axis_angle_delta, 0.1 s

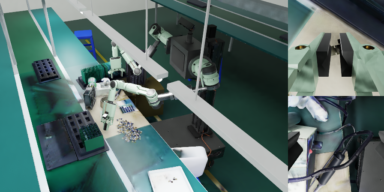R 402 -461 104, -1 -2 -100, -100 0 1, 75. L 649 127 43, 31 27 -91, 65 -76 0, 10. Camera 867 1535 1282, -28 -78 -56, -94 34 0

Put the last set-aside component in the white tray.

right position: 0.0 0.0 0.0; rotation: 0.52 0.23 -0.83 0.1
left position: -0.1 0.0 1.3; rotation: 0.32 -0.89 -0.32 0.2; gripper: 0.8
